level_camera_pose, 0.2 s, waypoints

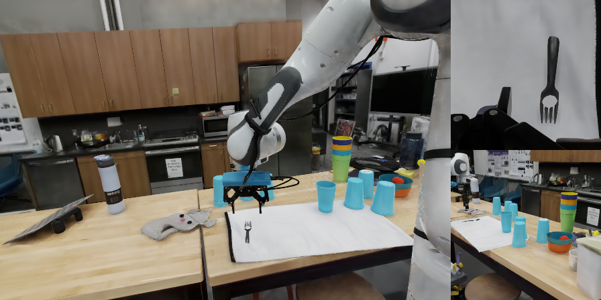R 40 395 664, 0 100 0, -99 0 14, 86. Camera 494, -2 25 97, 100 9 0
R510599416500600500401500514086

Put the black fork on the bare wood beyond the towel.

R510604415500600500401500513051
